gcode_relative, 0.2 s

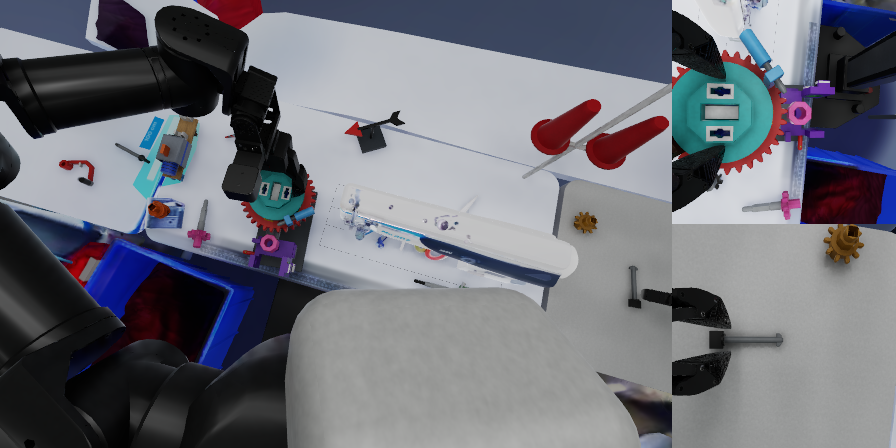R 327 -683 59, 20 -3 -98, 6 -100 4, 27. L 320 233 193, -26 -2 -97, -6 100 0, 77. Camera 149 58 863, 20 5 -98, 24 -97 0

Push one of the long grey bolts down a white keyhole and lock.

T1 G91 G1 X0.0 Y0.0 Z0.0 A0.0 B0.0 C0.0 S26.7
T2 G91 G1 X0.0 Y1.1 Z0.0 A0.0 B0.0 C0.0 S81.6
